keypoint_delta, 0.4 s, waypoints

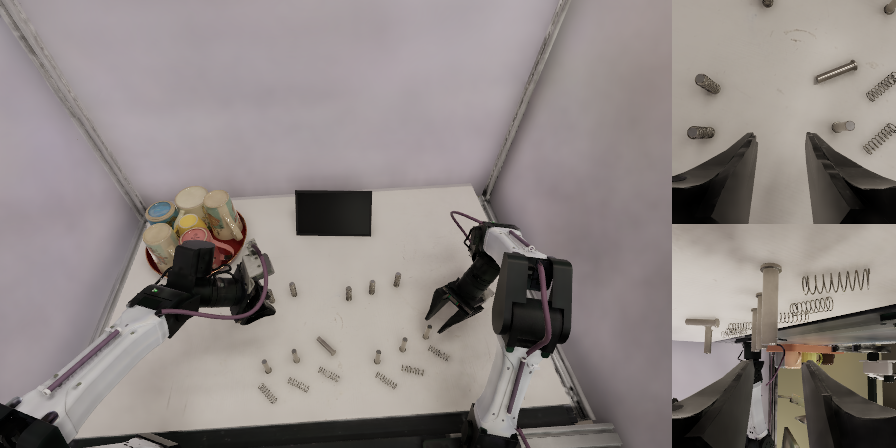R 214 782 377, -47 83 -32, 59 3 -80, 36. L -168 692 384, 76 56 32, 40 -2 -92, 36. Camera 859, -2 75 66, 100 3 0

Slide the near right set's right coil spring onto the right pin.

R493471459506506544523538585 L500500500502500496498500504
